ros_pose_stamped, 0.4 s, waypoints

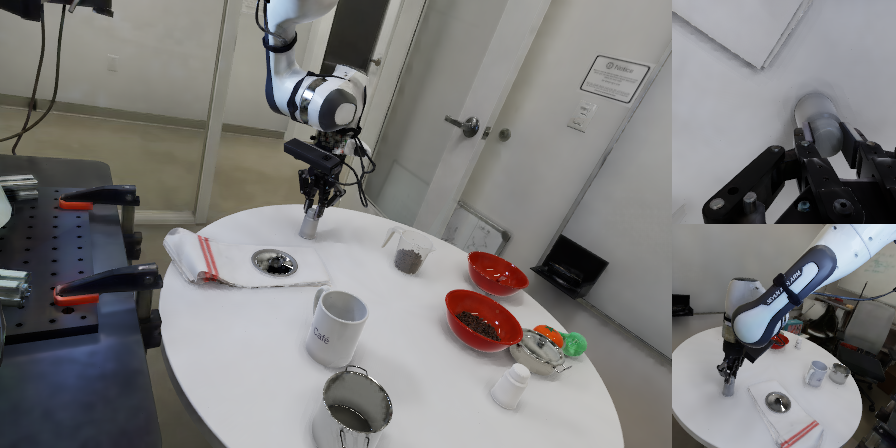R 629 236 69, 0 0 -100, -41 91 0, 28. Camera 123 -516 476, 56 72 -42, 83 -48 28
pose: {position: {x: 0.6291, y: 0.2365, z: 0.0687}, orientation: {x: 0.210, y: -0.978, z: 0.001, w: 0.001}}
gripper: {position: 0.0280}

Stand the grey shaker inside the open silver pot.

pose: {position: {x: 0.6134, y: 0.2314, z: 0.1126}, orientation: {x: 0.210, y: -0.978, z: 0.001, w: 0.001}}
gripper: {position: 0.0000}
